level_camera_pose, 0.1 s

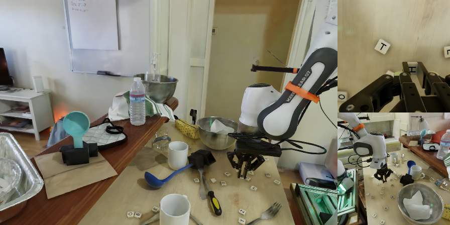R 294 488 668, -1 100 1, -99 -1 15, 18. Camera 527, 1 35 94, 100 -4 0
R574622417499600501401499515018

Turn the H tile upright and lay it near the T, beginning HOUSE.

R573628417500600500404500528007
